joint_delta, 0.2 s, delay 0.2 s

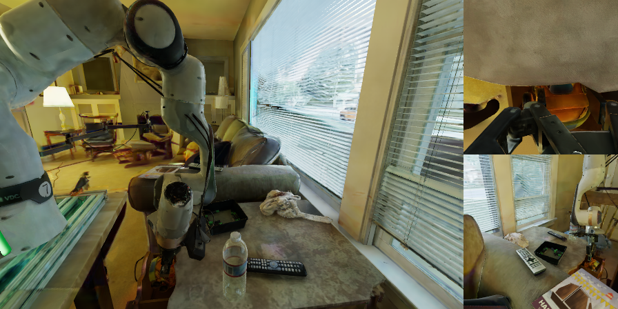R joints 8 56 3 -132 95 163 102, 283 74 -22, -17 32 -93, -15 -94 -29, 48. Camera 362 -472 520, 24 93 -28, 97 -25 2

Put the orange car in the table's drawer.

R568552437521940415105459
